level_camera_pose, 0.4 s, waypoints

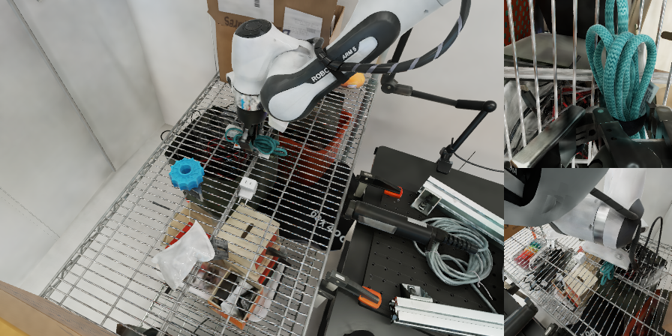R 0 656 566, 0 100 1, -33 1 -94, 35. Camera 682, 0 80 60, 100 0 0
R500664391500600501467501406035

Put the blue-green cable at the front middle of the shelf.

R501655391500600500467500406000
